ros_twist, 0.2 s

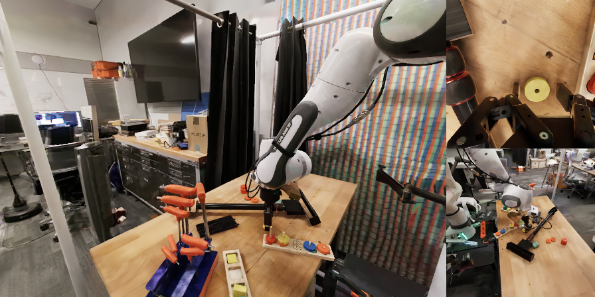R 451 -95 14, -1 -1 -100, -48 88 0, 50. Camera 140 457 474, 68 -69 -24, -71 -70 -2

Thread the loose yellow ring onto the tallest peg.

twist: {linear: {x: 0.000, y: 0.000, z: 0.000}, angular: {x: 0.00, y: 0.00, z: 0.00}}
gripper: {position: 0.050}
